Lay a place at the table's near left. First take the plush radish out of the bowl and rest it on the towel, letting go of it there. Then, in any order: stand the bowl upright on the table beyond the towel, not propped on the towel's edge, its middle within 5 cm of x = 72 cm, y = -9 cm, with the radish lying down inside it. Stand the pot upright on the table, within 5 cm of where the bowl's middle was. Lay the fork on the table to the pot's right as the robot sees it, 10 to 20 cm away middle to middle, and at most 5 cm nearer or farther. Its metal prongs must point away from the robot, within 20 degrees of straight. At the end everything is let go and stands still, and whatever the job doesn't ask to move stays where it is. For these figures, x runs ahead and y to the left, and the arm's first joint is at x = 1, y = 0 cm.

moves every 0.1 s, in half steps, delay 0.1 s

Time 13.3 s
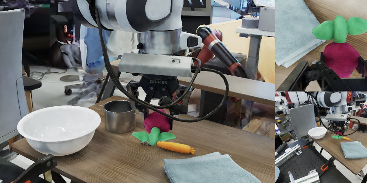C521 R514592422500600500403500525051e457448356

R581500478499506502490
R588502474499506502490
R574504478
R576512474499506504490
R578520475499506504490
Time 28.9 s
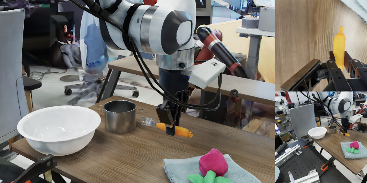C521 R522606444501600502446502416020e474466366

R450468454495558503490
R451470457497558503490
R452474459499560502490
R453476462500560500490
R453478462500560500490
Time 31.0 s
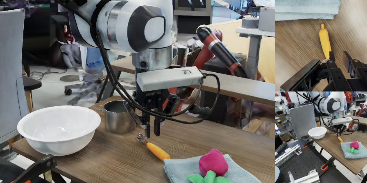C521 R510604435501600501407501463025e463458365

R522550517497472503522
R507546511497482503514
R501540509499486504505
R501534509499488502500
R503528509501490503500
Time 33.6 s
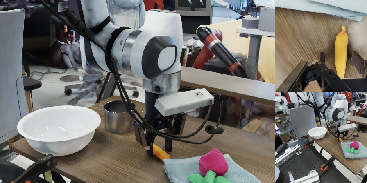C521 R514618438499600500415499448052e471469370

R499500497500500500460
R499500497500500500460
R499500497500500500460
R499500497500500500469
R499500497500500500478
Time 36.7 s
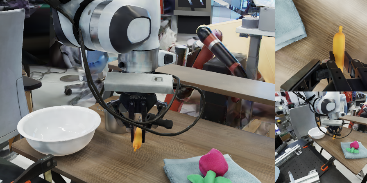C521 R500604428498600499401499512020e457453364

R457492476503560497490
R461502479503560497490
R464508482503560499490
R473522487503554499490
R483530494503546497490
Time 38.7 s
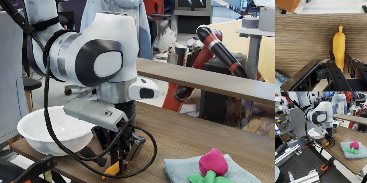C521 R490617419500600498419501558020e453457370

R507502523504506501490
R506504521
R504504514
R503504505
hold
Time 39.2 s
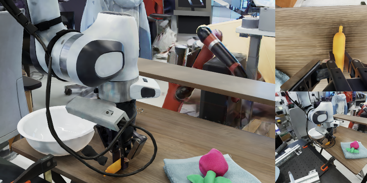C521 R491617422500600500420499560020e453458371

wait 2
R496496499
R496496499
R498496499
R498496499
R499496497
R499496497
R499496497
R499496497
R499496497
R499496497
R499496497
R499496497
R499496497
R499496497498500499526
R499496497498500499526
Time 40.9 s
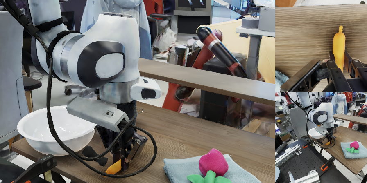C521 R491618423499600500420499560020e454459371

R499498497498500499526
R499498497498500499518
R499500497498498499509
hold
hold
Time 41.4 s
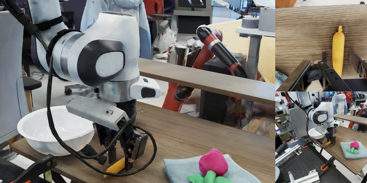C521 R490617423499600500420499560046e454459371

hold
hold
hold
hold
hold
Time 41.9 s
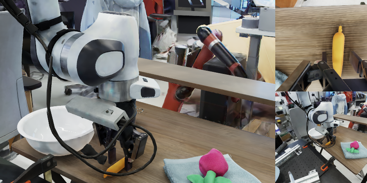C521 R490617423499600500420500560046e453458371

R501468498502502501500
R500434500504504501500
R496410501514512509500
R490394499524518516500
R472396495532524523500
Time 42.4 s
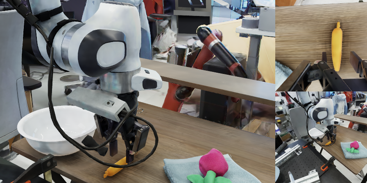C521 R491611424498600503422497562046e453454367

R461402490536524526500
R445420487537524529500
R432434489535524528500
R449458490525516519500
R451474490522514516500
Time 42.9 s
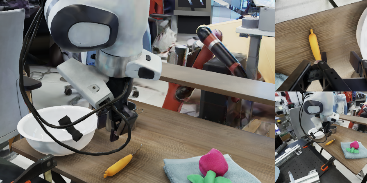C521 R482596424483595525437470572046e455444351

R451484495520514515500
R453488497520514517500
R469490498515508511500
R475490498514508509500
R479490500514508509500
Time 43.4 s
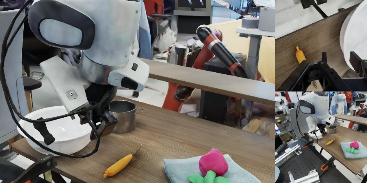C521 R473594423476590536447456573046e455442347

R479490500514508509500
R482490498512506508500
R484490499510506507500
R485490500511506506500
R484490499511506506500
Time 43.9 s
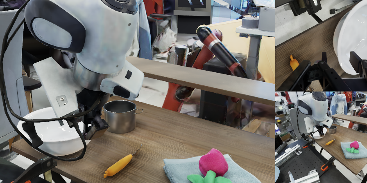C521 R468594423472586542453449572046e455442347

R488490498509506505500
R494490498508504502500
R501490498506502500500
R503492499
R503492499
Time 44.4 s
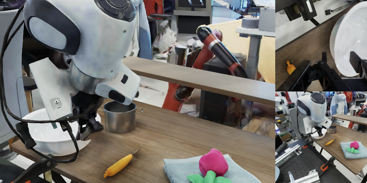C521 R466593423470584545456446572046e455441346

R503492499
R503494499
R503496499
hold
hold
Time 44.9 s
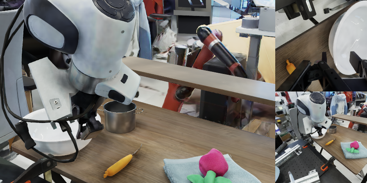C521 R466592423471583547456445571046e455441345

hold
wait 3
R493524515
R488544525
R485556533
R486568537
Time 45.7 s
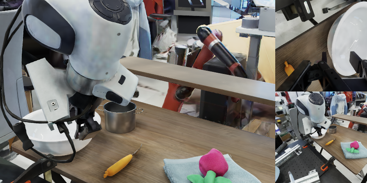C521 R465593423471582548457443570046e456442346

R490570537
R495566534494502498500
R499560529494502498500
R500554525495502496500
R505544518495500496500
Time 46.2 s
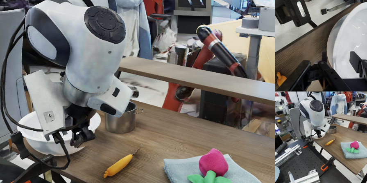C521 R461600428469582549457442570046e461447352

R505542516493500496500
R506540514493500496500
R503542516493502496500
R503544516495502496500
R505540512495500496500
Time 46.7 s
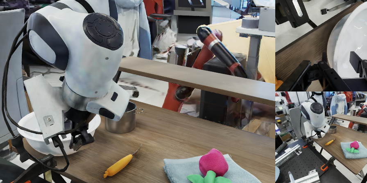C521 R460603430469582549457442570046e463449355

R508536507493500496500
R511532506493500496500
R513530504493502496500
R511528504493500496500
R511528504493500496500
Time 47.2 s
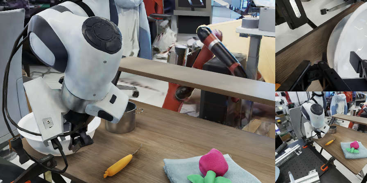C521 R460604430469582549457442570046e464451356

R507526504495500496500
R503520503
R503512503
R504504501
R504496501
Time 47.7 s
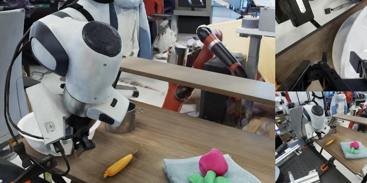C521 R461608431471584546457445571046e465453359

R503494499
R501492498
R499494497
R499494497
R499494497
R499494497
R499494497
R499494497
R499494497
R499494497
R497494497
R497496495
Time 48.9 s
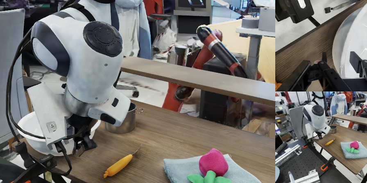C521 R462608431471584547456445571046e465454359

R496498494
R497498497
hold
hold
hold
